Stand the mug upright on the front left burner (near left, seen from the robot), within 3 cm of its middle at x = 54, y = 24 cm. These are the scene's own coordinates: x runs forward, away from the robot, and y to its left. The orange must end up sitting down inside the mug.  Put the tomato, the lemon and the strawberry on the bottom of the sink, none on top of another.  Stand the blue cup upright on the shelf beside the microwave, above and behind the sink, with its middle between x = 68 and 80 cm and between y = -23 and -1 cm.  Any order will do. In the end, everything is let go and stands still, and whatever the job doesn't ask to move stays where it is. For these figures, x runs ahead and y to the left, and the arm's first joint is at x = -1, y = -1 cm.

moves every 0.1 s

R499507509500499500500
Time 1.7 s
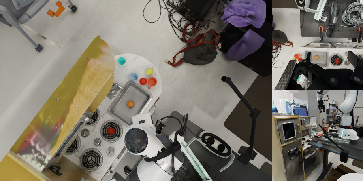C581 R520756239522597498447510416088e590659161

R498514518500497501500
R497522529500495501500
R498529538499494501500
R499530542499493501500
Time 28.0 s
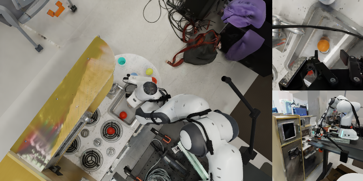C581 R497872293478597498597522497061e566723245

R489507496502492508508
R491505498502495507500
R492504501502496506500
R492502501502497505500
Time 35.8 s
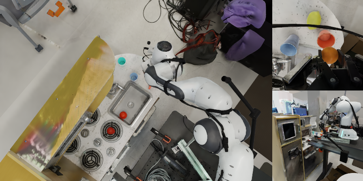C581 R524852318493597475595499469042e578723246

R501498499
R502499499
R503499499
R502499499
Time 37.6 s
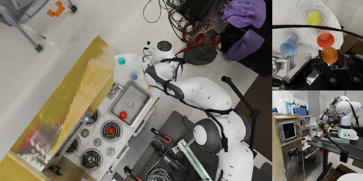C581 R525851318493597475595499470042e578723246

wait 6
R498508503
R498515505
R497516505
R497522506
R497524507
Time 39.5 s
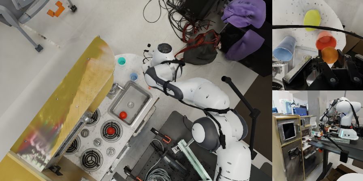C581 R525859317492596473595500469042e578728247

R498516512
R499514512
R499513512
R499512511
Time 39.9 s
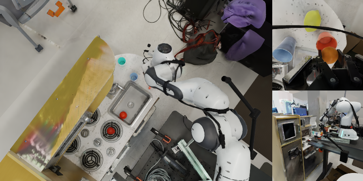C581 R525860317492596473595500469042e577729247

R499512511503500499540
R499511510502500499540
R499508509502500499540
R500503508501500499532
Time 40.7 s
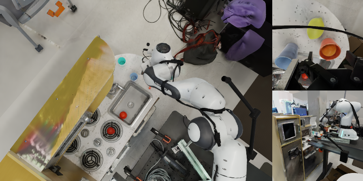C581 R524863320492597476595500469082e575733248

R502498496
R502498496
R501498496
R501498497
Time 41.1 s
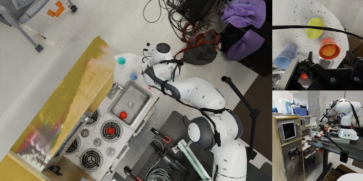C581 R524863320493597475595499469082e575733248

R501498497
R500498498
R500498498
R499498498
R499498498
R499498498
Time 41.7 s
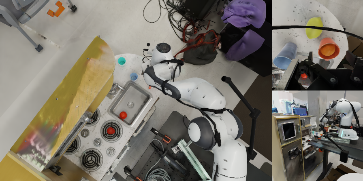C581 R524863320492596475595499469082e575733248

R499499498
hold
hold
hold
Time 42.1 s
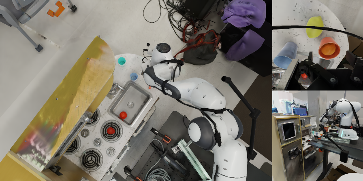C581 R524863319492596474595500469082e576733248

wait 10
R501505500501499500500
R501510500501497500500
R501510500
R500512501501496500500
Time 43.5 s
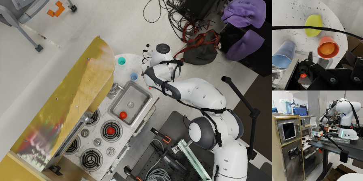C581 R525863318493596474596499472082e576733248

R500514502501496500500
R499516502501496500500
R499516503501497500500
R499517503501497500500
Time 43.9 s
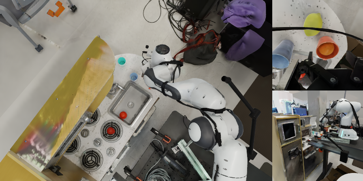C581 R525865317494596474597499475082e576733248

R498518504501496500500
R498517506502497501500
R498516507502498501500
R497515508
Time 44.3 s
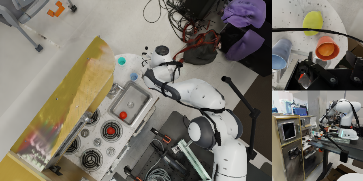C581 R525866316495596473597499477082e576734248

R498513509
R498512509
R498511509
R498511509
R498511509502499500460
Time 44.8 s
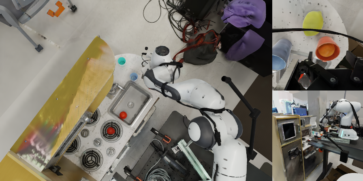C581 R525867317494596474597500478080e576735248

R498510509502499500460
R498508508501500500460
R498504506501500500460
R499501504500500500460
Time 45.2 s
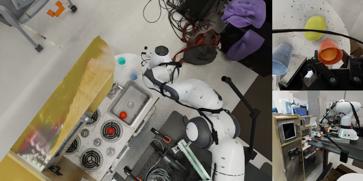C581 R525869319494597475598500478058e574738248

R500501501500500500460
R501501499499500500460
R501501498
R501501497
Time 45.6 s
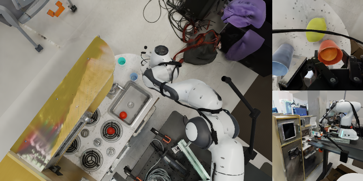C581 R524869319494597475598500478058e574738248

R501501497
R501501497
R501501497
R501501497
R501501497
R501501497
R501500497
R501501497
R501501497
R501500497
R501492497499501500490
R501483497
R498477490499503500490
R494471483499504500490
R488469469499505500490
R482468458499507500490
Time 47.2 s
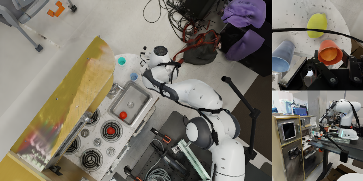C581 R523867317495597475597500477058e574735248

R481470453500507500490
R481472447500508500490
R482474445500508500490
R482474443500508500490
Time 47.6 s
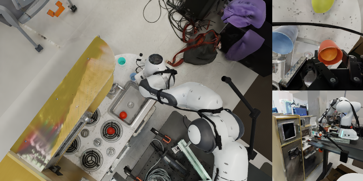C581 R516865305493597475596500473058e574727247

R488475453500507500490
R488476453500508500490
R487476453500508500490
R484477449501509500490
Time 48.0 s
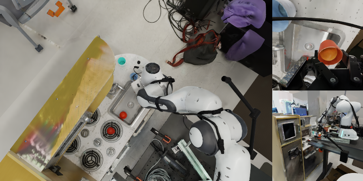C581 R511864294492596475595500468058e574721246

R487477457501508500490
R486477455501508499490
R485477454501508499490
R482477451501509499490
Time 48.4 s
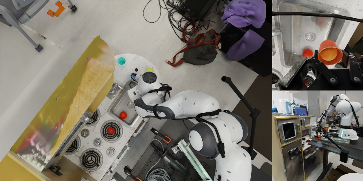C581 R505863283490596475593500463058e572716244

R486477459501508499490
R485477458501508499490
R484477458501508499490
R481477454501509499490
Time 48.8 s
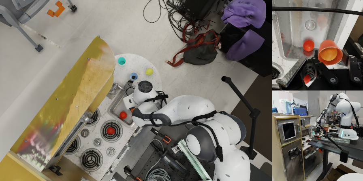C581 R499863272489596475591500459058e569712242

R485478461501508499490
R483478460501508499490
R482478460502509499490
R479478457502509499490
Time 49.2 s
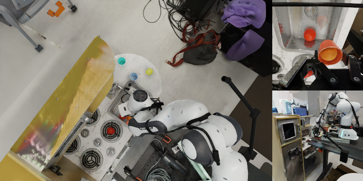C581 R492862262487596476589500454058e564710240

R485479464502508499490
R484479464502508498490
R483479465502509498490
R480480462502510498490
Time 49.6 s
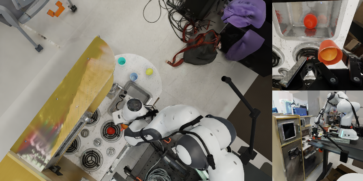C581 R485860252486596476586500449058e559708238

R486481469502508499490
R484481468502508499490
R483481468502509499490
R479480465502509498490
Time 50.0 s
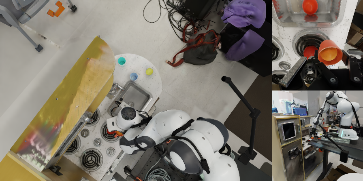C581 R477860242485596476583500444058e552707235

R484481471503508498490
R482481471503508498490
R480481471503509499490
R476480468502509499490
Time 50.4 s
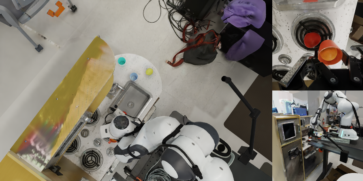C581 R468859234484596478580499440058e545706231

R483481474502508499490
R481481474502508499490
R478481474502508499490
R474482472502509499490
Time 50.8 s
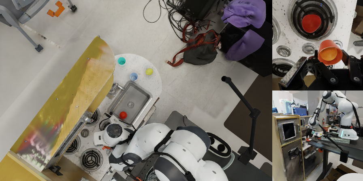C581 R461858225483596478577499436058e538706227

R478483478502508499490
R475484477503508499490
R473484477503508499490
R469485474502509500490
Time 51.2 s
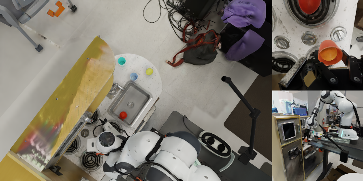C581 R452857217483596479574498433058e532706221

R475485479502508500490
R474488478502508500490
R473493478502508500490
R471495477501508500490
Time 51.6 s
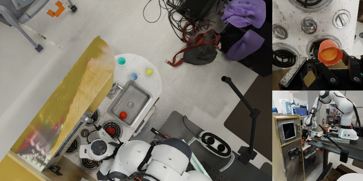C581 R444857210483597481571499430058e525706215

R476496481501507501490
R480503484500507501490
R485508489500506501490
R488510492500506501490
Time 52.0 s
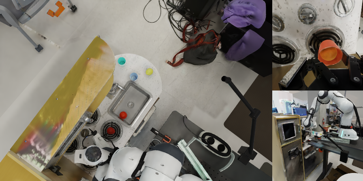C581 R439859204483597482569499428058e521708211

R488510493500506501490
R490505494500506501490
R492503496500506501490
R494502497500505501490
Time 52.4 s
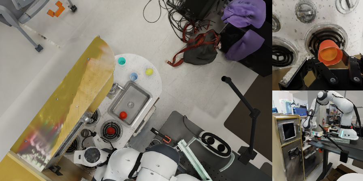C581 R437863203483597482568499427058e518712210

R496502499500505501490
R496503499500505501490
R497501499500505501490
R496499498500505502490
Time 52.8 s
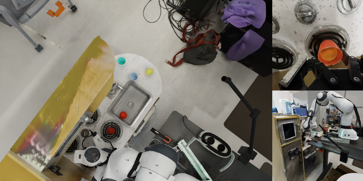C581 R437865203483597482567499426058e517714210

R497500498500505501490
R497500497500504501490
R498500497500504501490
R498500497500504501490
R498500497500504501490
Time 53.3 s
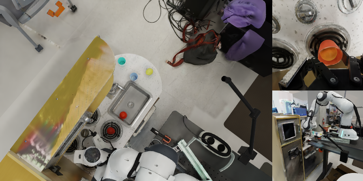C581 R436865203482597483567499426058e517714210

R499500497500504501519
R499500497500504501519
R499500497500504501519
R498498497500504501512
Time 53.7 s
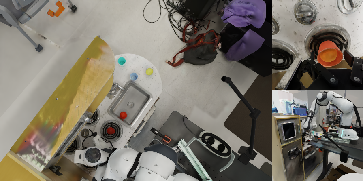C581 R437866203482597483566499425075e517715209

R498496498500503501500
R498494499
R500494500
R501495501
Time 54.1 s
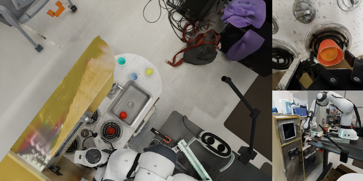C581 R436866202480597483565500424076e517715209

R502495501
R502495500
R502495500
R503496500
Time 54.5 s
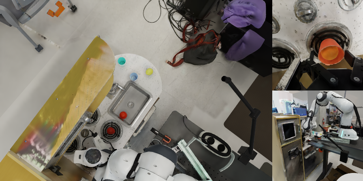C581 R435865203480597483565500424076e517715209

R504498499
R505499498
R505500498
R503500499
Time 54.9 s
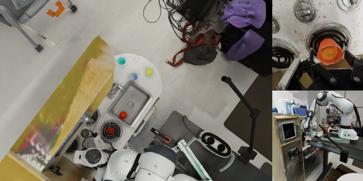C581 R436865203480597483565500424076e517714209

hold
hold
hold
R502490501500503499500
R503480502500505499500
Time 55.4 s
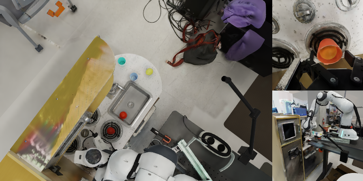C581 R436864203480597483564500423076e517713209

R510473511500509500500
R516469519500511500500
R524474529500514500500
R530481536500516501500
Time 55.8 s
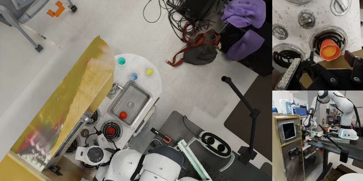C581 R439857207480597485556499417076e520707209

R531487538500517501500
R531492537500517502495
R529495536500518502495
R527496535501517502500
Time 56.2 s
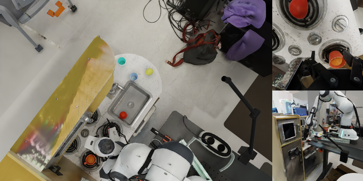C581 R450854221477597489538499408071e527702213

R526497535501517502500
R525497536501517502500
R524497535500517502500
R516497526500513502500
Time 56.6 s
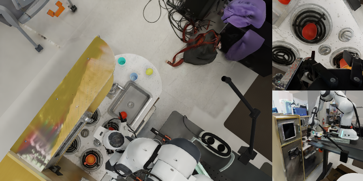C581 R459854232476597494521499402071e531700216

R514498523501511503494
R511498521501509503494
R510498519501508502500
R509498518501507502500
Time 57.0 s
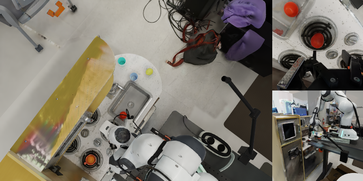C581 R464854238475597496512499401065e534700219

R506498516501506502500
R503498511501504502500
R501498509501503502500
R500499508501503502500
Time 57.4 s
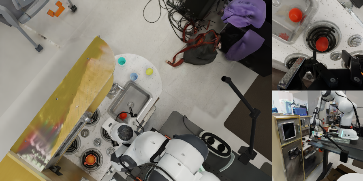C581 R467854242475597497507499400065e535699220

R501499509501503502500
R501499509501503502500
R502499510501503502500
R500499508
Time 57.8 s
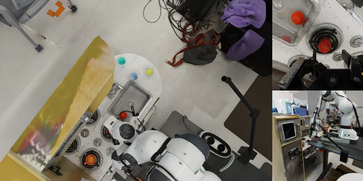C581 R468854244475597498505499400065e536699221

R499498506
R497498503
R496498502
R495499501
